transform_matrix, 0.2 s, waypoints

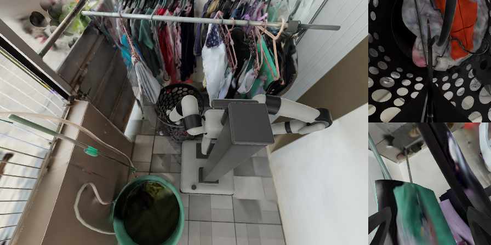R 242 -195 628, 78 -3 -62, 32 87 37, 89. L 350 278 257, 3 -2 -100, -68 -73 -1, 5. Camera -343 175 1606, 45 3 -89, 3 -100 -2
right matrix: -0.533 0.323 0.782 0.242 0.489 0.872 -0.027 -0.195 -0.691 0.368 -0.622 0.628; gripper: 0.089
left matrix: 0.733 -0.679 0.033 0.350 -0.679 -0.734 -0.024 0.278 0.041 -0.005 -0.999 0.257; gripper: 0.005

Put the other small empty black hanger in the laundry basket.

left matrix: 0.733 -0.679 0.034 0.350 -0.679 -0.734 -0.023 0.278 0.041 -0.006 -0.999 0.257; gripper: 0.000
